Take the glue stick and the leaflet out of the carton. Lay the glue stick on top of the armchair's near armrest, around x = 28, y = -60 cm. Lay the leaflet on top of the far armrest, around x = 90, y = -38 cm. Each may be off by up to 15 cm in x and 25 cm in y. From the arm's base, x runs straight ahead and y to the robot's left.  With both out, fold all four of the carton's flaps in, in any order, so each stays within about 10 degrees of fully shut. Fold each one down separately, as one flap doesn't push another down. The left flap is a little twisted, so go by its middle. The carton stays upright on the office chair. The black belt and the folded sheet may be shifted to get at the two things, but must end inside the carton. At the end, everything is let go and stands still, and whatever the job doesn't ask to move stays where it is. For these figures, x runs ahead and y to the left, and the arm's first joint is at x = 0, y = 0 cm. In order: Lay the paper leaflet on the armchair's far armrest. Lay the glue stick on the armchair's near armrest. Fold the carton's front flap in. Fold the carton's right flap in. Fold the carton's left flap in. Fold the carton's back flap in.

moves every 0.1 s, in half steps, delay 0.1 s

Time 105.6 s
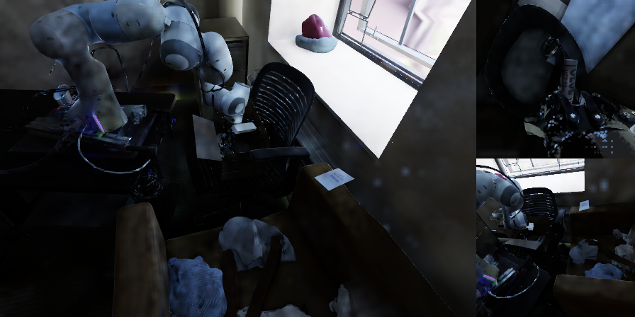C543 R481720502474595484427470439034e455564453

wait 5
R502490500
R502478500
R502458500
R498446500
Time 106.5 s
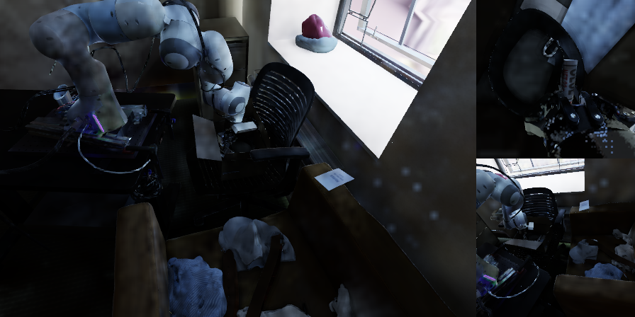C543 R482716502475596485427472438034e455561452

R500430502501508494490
R502420500504514487490
R504392499507520481490
R508374499509524478490
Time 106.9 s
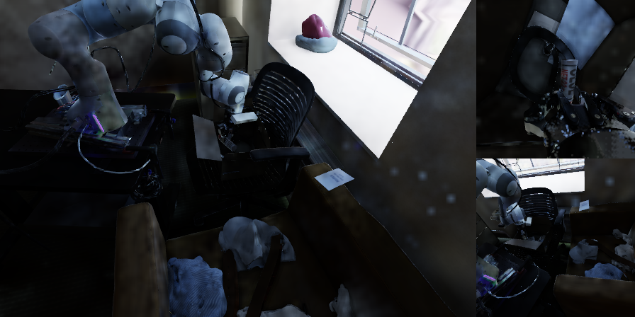C543 R485700503483598490419480445034e453545449

R509370491508524476490
R503380479509524478490
R497398458506518485490
R497406442503512493490
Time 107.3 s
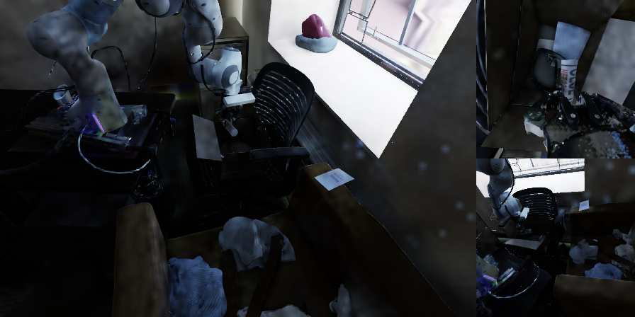C543 R488676499498600498409497459034e444522442

R495412420502510498490
R493414404502510500490
R486422387502510500490
R483426383502508500490
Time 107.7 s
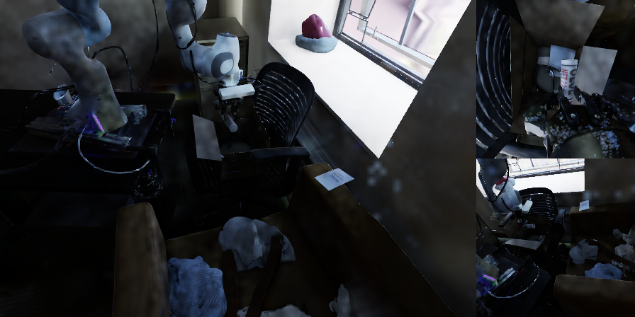C543 R488658479500600499406499466034e430506434

R477438380502508500490
R474448377500508500490
R469464373500506500490
R467472374500506502490
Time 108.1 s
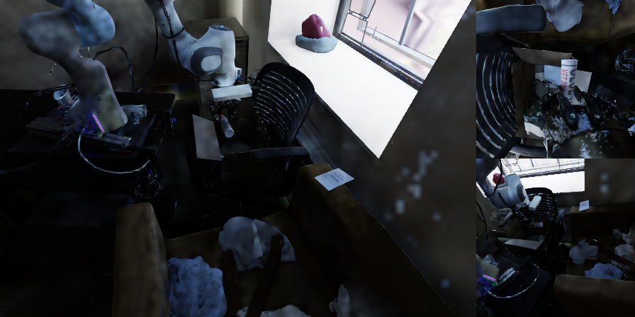C543 R485647452501600498404501472034e415495427

R465482372502506502490
R465488370502506502490
R463494370500506502490
R461496373500506502490
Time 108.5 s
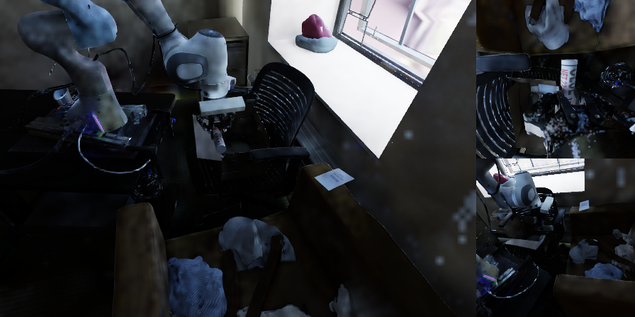C543 R479645424501600499403500477034e405492421

R463496372500506500490
R465496370500506500490
R463498370500506502490
R462500375502506502490
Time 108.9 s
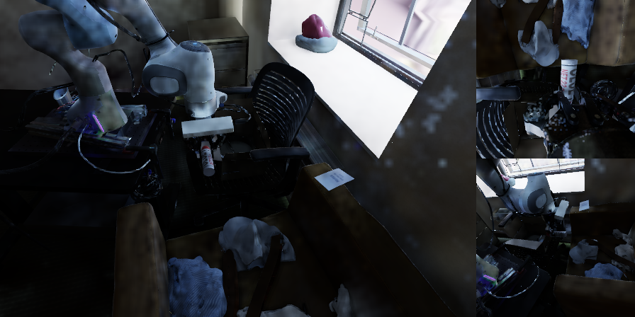C543 R472644396501600498402501482034e397492415

R458504375502506502490
R453504374502508502490
R448508379502508502490
R446510381502506502490
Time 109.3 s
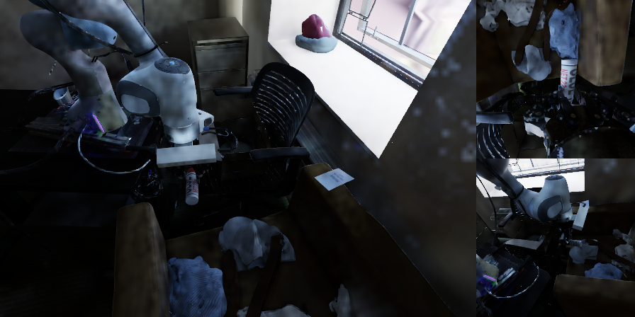C543 R462644368501600499401501488034e391495407

R437514385500508502490
R433516387502508502490
R428518392502508502490
R424522393502508502490
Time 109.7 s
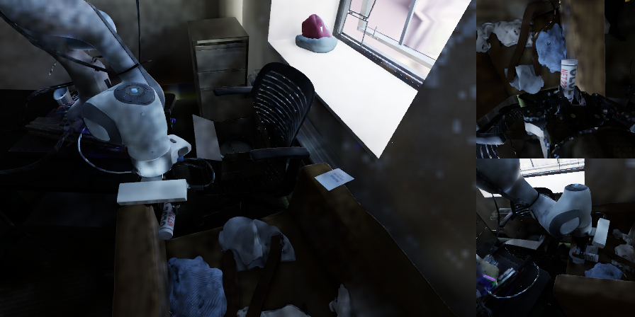C543 R448647343501600499400500494034e385501399

R430524402502508502490
R435524411502508500490
R453524433502506500490
R461526449
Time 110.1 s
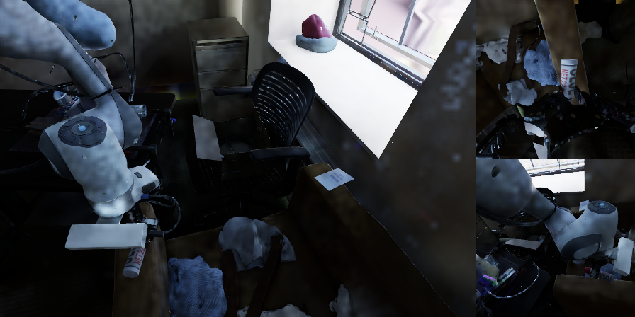C543 R434652323501600498400501500034e380507391

R482532479
R490534489
R496538499
R500538500
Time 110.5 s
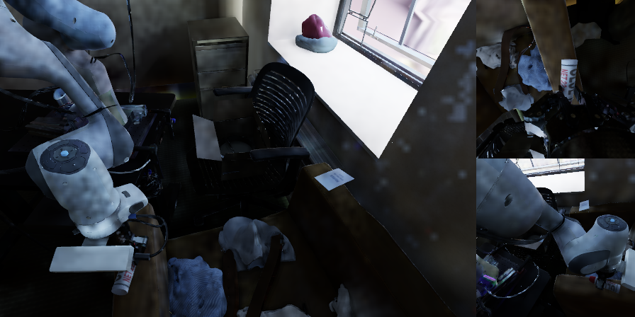C543 R431659320501600499400501500034e379513387

R500530502
R500520502
R498506502
hold
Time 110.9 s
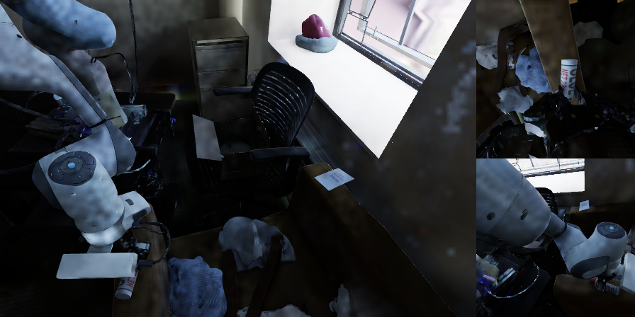C543 R432663320501600499400501500034e380516385

hold
hold
hold
hold
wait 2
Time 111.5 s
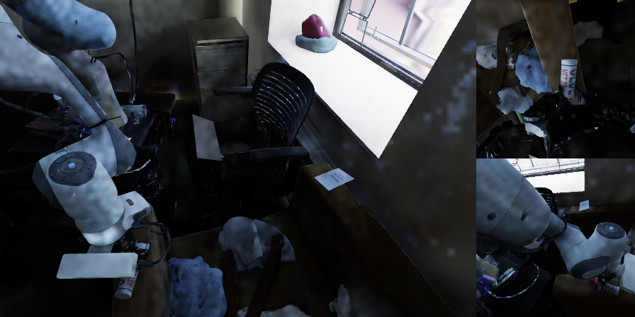C543 R431663320500600499400500500034e380516385

hold
R500500500500502500522
R500500500500502500522
R500500500500500500522
R500500500500500500514
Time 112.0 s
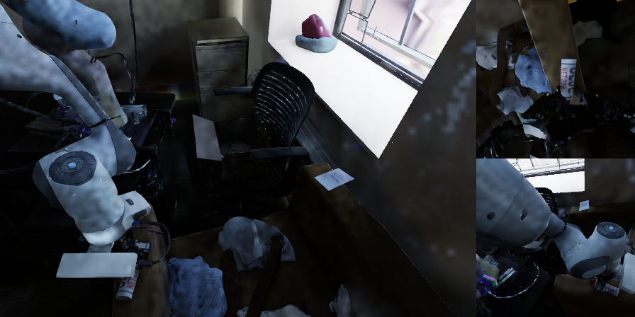C543 R431663320500600499400500501051e380516385

R500500500500500500505
hold
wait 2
R501490504
R501478506
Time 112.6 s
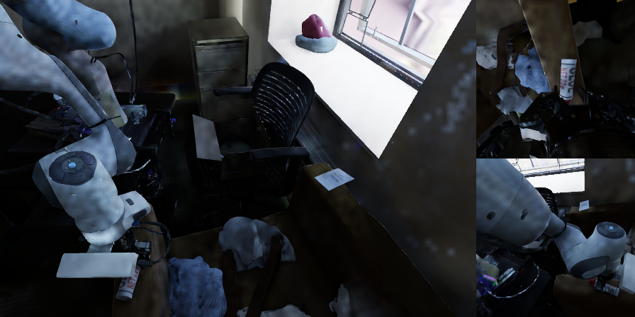C543 R431663320500600499400500500056e380514386

R507454517
R510438525
R513438542
R515450554
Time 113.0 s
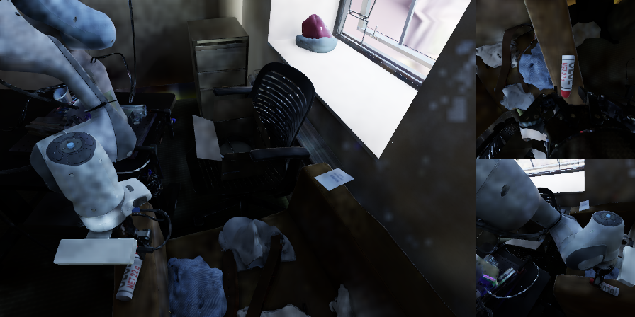C543 R433652324500600499400500501056e380508391

R525470579509506503500
R533478592513510506500
R538494611522514513489
R542504623527518514489
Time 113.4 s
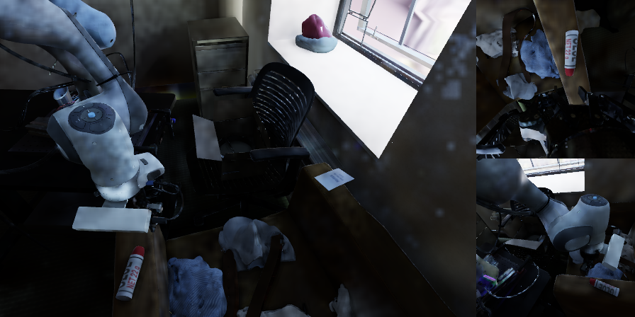C543 R439647344495600508400494507054e383501397

R541522627531520515483
R542528623529520514492
R540540621531520513486
R542542621529520514492
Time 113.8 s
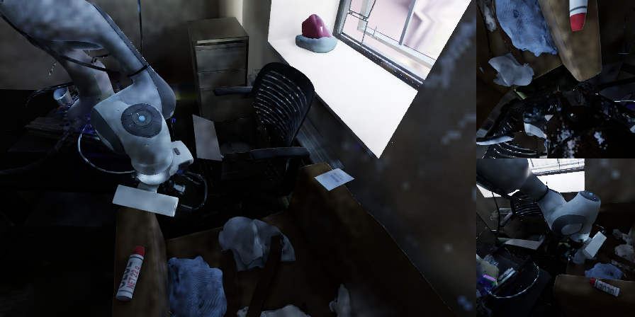C543 R447653371487594531404480519035e390504397

R539546617531520515486
R539548617529520516493
R537552616529520514487
R535556614529518514493
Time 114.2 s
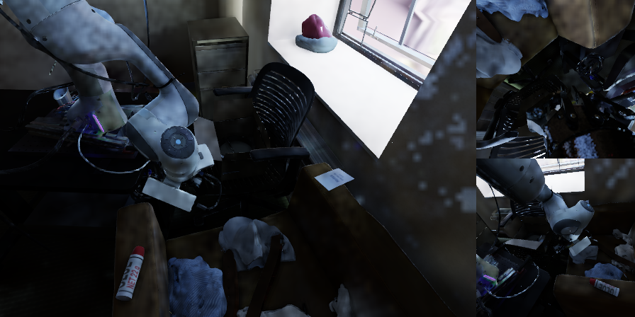C543 R454663397482584552411464527021e398514391

R531560615527518514486
R532562612526518512491
R526566613522516511488
R524568610522516511495
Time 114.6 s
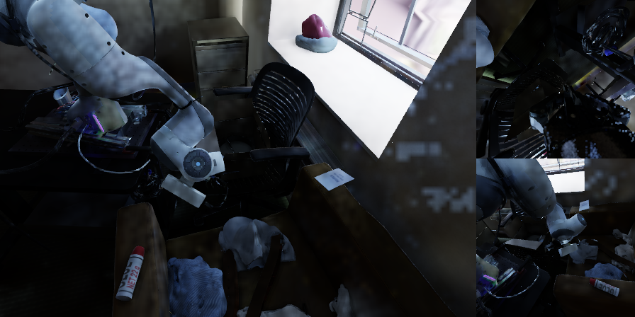C543 R459676422482570569418450530007e406530385

R516570599513510506494
R512568589506506501500
R503556570
R499546559
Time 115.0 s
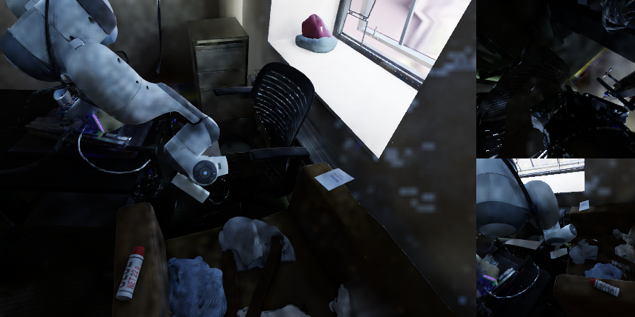C543 R460689441483565574422446530000e412543383

R499532535
R500522524
R501510508
R502504502
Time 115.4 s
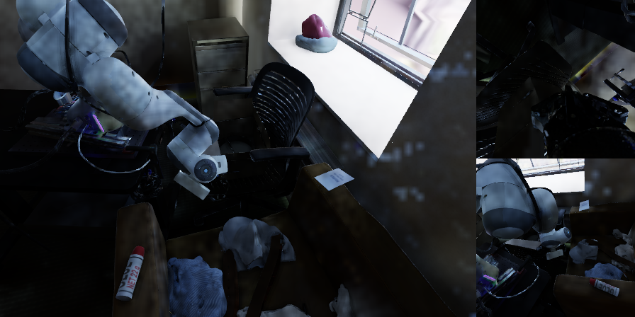C543 R459694447483565574422446530000e415548384

hold
hold
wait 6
R502488502
R506476501498502502500
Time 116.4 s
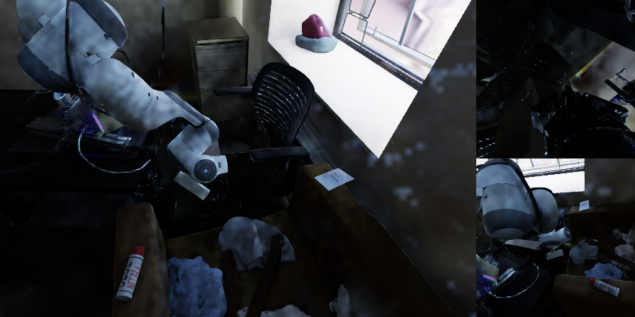C543 R460694447484565574421446530000e415547384

R508460501495504505500
R510450500493504505500
R521444503485510508500
R529442505478516514500
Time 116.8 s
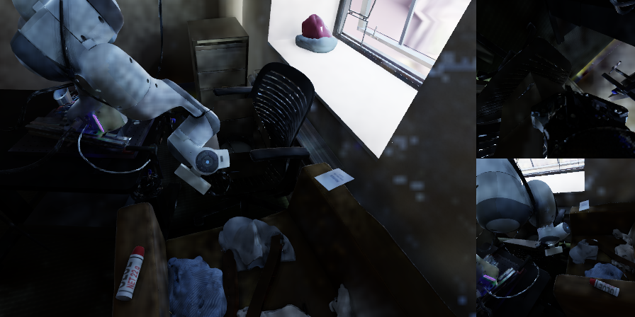C543 R463685446485568571425445537000e416538387

R540444512474518514500
R547450517472520515500
R548466519471520511500
R542478520469518509500
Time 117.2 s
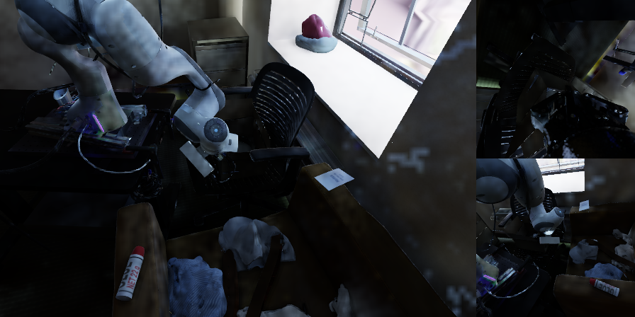C543 R472676448487579560436447555000e420525396

R540486522469520507500
R540490524468520505500
R542496524468520505500
R544502521468520505500
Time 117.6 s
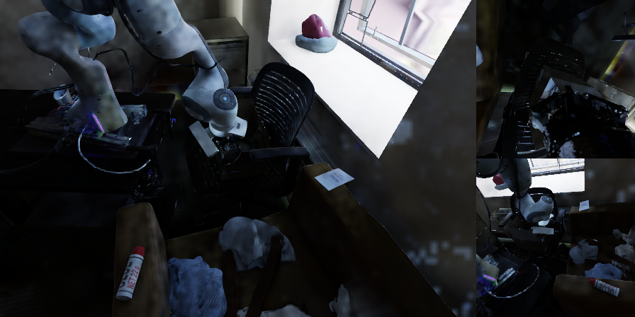C543 R482673454491591541450460577000e429516414

R548510519468522503500
R548516519468522501500
R545528513467522499500
R547534513467522499500
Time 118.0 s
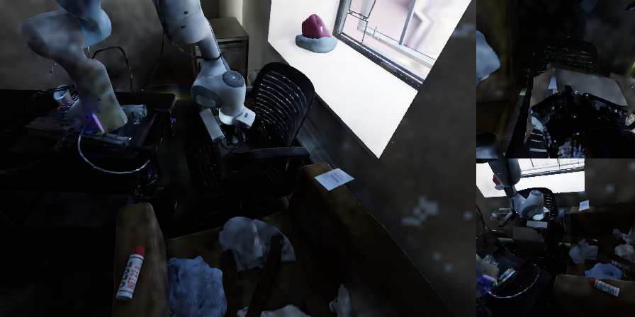C543 R490675458494597524462475589000e437515431

R540542510469522499500
R536546508471520497500
R525540504479514497500
R519536503488510498500
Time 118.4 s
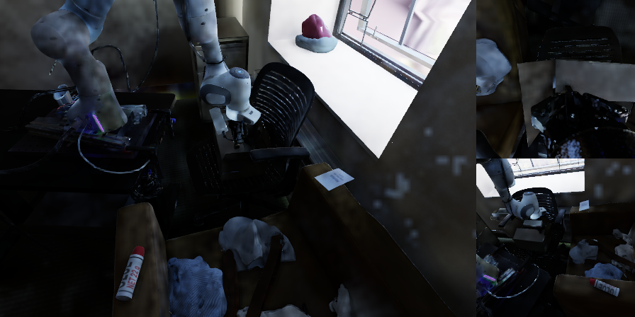C543 R498685462498600503476496597000e445521453

R514528500494506499500
R512524498495504497500
R507512503
R504502501
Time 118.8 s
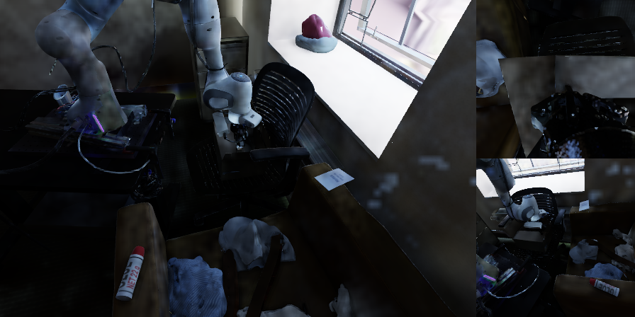C543 R500690462499600500479500598000e447526458

R504494497
R504494497
R502496500
hold
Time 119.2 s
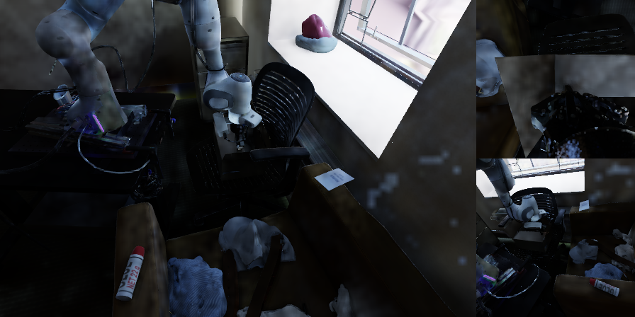C543 R500690462499600500480500598000e447526459

hold
hold
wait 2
R500488498
R500476498
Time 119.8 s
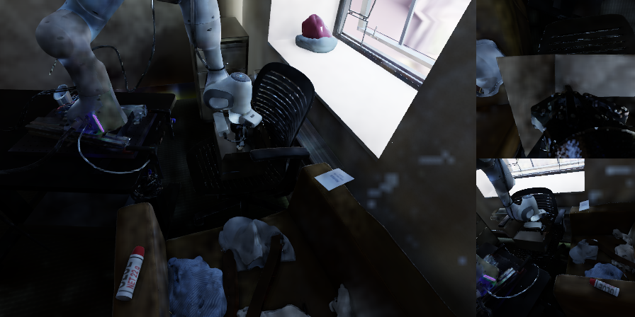C543 R500689462499600500480500598000e446524459

R496446488
R493428483
R486416462497500494500
R484418448496500490500
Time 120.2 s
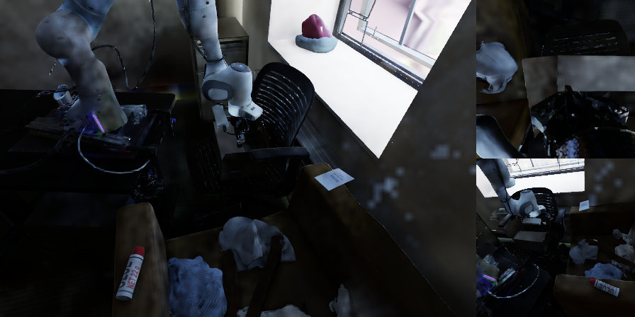C543 R500675458501600499480501598000e441515457

R478436429494498489500
R479446418496498486500
R482470416496500486500
R481488420496500486500
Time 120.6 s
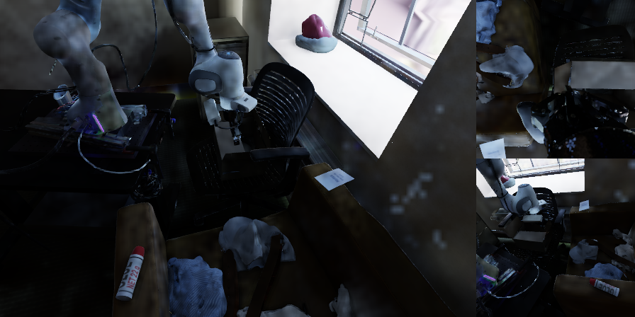C543 R496664441510599496480506598000e434506452

R491510443496498490500
R495522456497498494500
R502540475
R508548487
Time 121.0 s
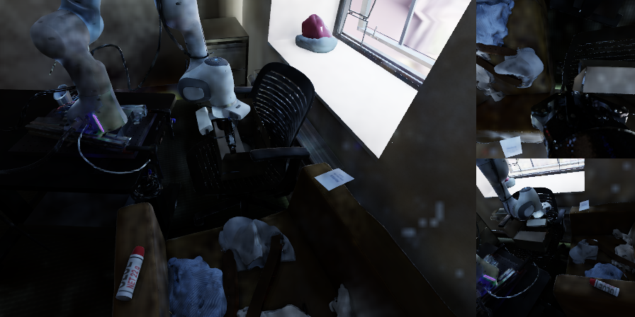C543 R494667431513599494480509598000e435507446

R510542496
R508532501
R506514501
R504506501
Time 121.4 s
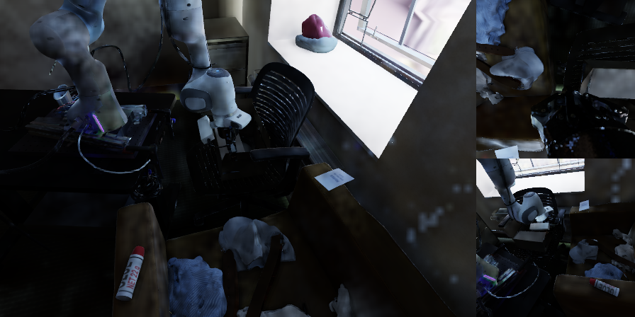C543 R495674431513599494480509597000e439512445

hold
hold
hold
hold
hold
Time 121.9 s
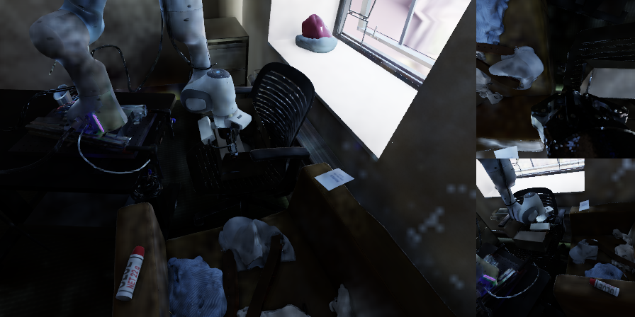C543 R495674431514599494480509597000e439513444

hold
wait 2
R499496508
R499490516
R497482531
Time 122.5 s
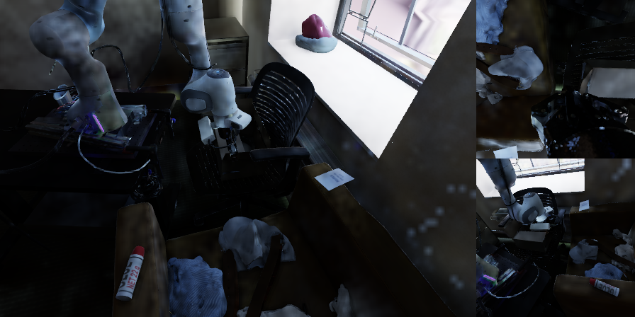C543 R496674432514599494480509597000e439512445

R494476537
R497478543
R503480546
R515490556
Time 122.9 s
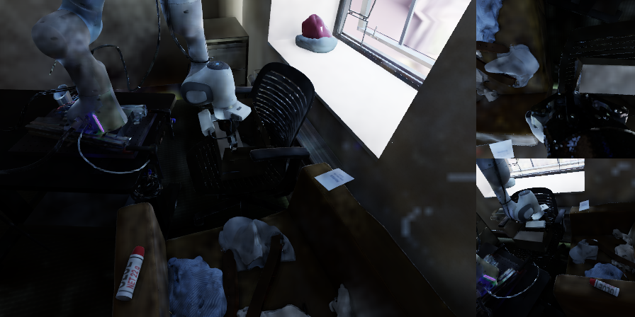C543 R496670441514599494479509597000e437510452

R524496563
R531508566
R532518562
R535528555
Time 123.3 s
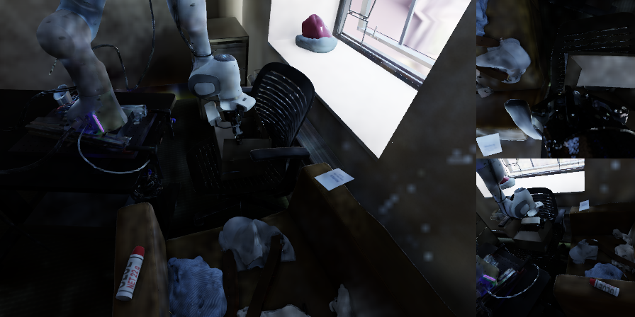C543 R501670453514599494479509597000e438511460

R537532553
R540538548
R542544544
R542550534
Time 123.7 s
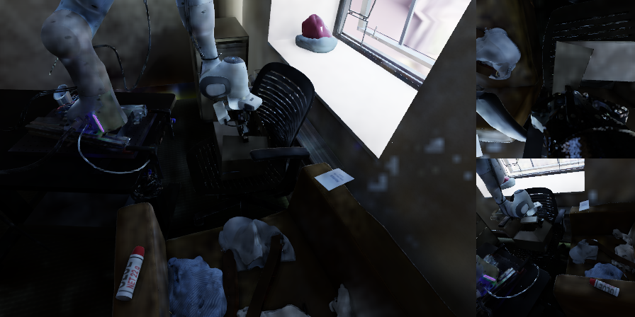C543 R509678466514599494479509597000e443520468

R539554528
R527546518
R516538512
R505528503
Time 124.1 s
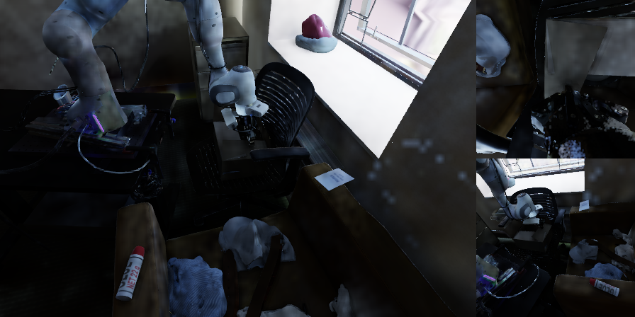C543 R515688470514599494480509597000e447530471

R502522502
R500512502
R501502504
R500498502
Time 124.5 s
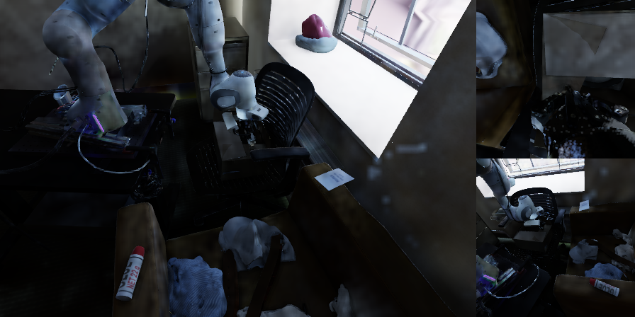C543 R515692470514599494480509597000e448533472

hold
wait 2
R501486504
R499474506
R495448521502500500500
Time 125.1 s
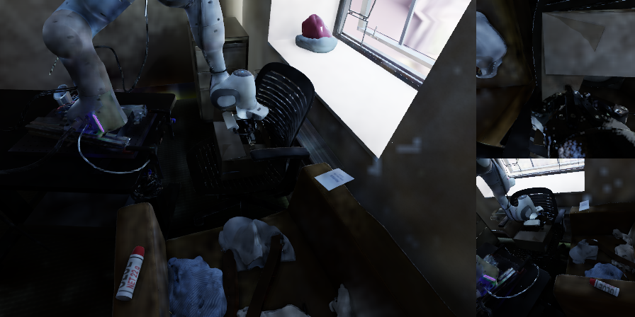C543 R516689471514599494480509598000e447530472

R493432530502502502500
R490418562509504503500
R487416585513504504500
R485426608517504503500
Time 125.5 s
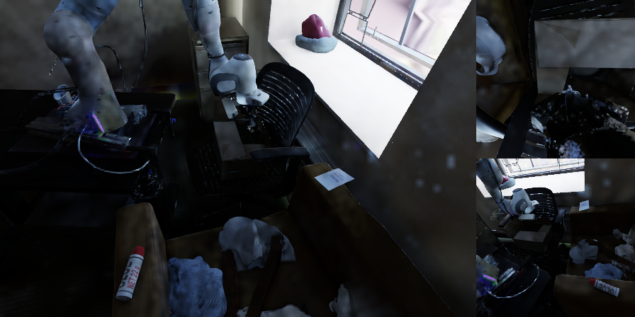C543 R515673484514599500481503598000e441520473

R482436614517506503500
R484448626517506503500
R484454628517506505500
R488466629519506505500
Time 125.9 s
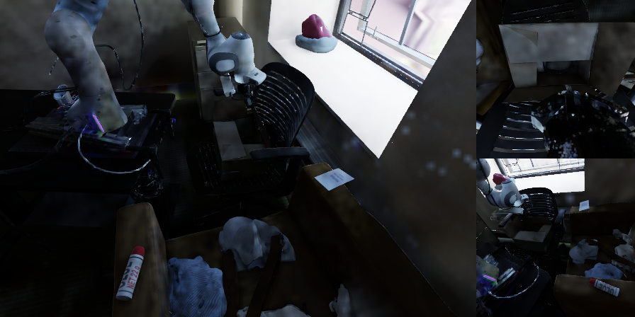C543 R511662510512599511486490598000e436513476

R491474631519506505500
R492492627517506503500
R493506623515504504500
R499526593508504501500
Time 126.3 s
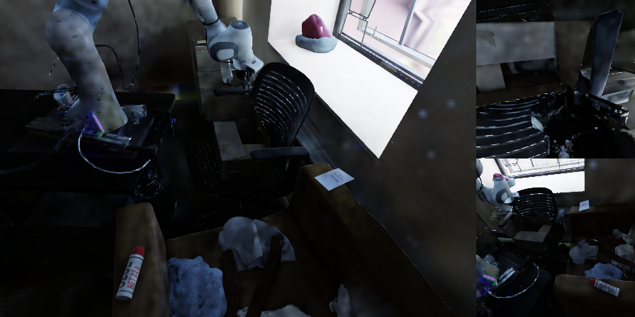C543 R509658537509597523490478597000e435514481

R505532568
R507542541
R507546531
R510542513
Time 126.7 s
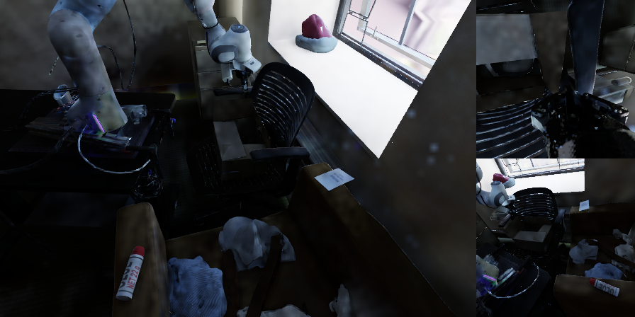C543 R509665547510596525491476597000e437521486

R509532507
R505512505
R502504502
hold
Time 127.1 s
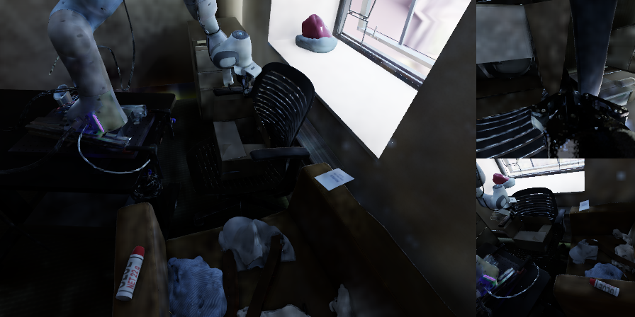C543 R510670549510596525491476597000e439526488

hold
hold
hold
R504496489
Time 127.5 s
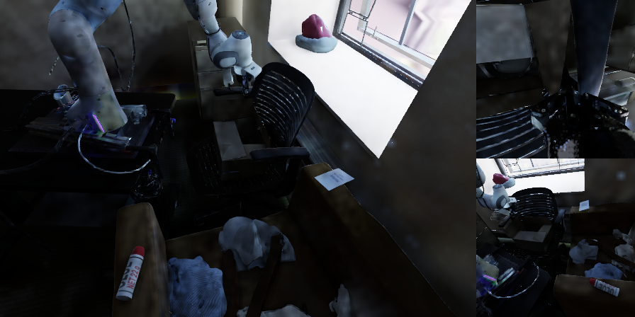C543 R510670549510596524491476597000e439526488

R507492479
R506488463
R505484457
R499490445
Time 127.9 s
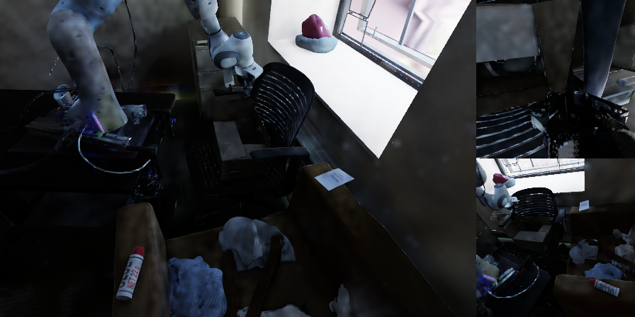C543 R512668542510597524491477597000e439524484

R496496438
R489514429
R485524430
R486540435
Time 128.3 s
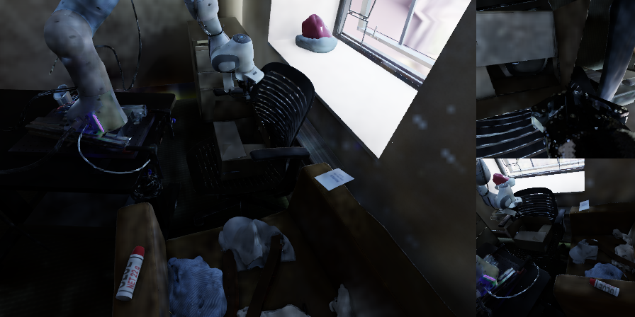C543 R510670528510597524491477597000e442523477

R488548441
R488560453
R486564462
R491556479
